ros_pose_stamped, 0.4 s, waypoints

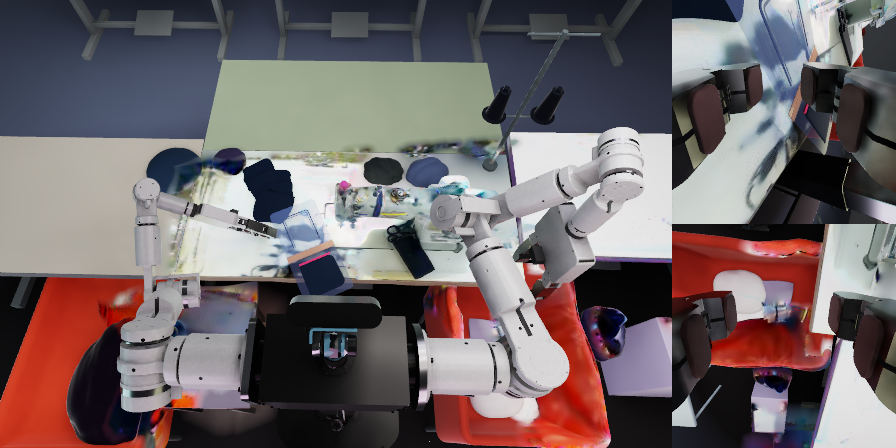R 258 -518 331, -3 -1 -100, 100 2 -3, 101. L 513 253 58, -2 -83 -56, -34 -52 78, 49. Camera -129 -10 1393, 46 2 -89, 2 -100 -1
right_pose: {position: {x: 0.2580, y: -0.5182, z: 0.3312}, orientation: {x: -0.699, y: -0.715, z: 0.015, w: 0.006}}
right_gripper: {position: 0.1010}
left_pose: {position: {x: 0.5126, y: 0.2532, z: 0.0579}, orientation: {x: 0.869, y: -0.157, z: 0.071, w: 0.463}}
left_gripper: {position: 0.0489}

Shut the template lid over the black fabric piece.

left_pose: {position: {x: 0.5168, y: 0.2538, z: 0.0513}, orientation: {x: 0.869, y: -0.156, z: 0.072, w: 0.464}}
left_gripper: {position: 0.0482}
